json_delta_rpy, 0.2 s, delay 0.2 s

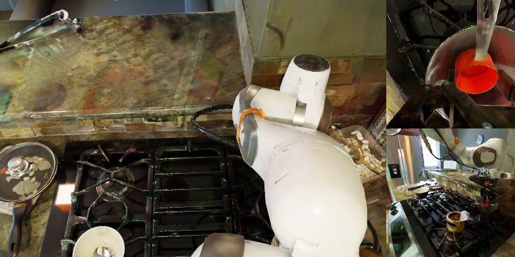R 629 -244 102, -1 0 -100, 33 94 0, 57. Camera 150 -3 873, 61 -1 -79, -3 -100 -1

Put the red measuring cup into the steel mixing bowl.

{"arm": {"position": {"x": -0.3, "y": 0.0, "z": 17.7}, "grip": 0.71}}
